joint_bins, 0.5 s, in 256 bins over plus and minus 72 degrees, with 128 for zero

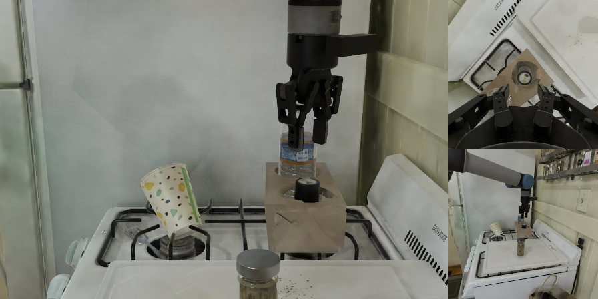R joints -174 -63 74 -101 -90 63, 659 200 217, -1 0 -100, -84 -54 1, 52. Camera 347 -569 429, 22 94 -27, 97 -23 0

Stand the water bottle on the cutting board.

138 139 106 139 128 79 156
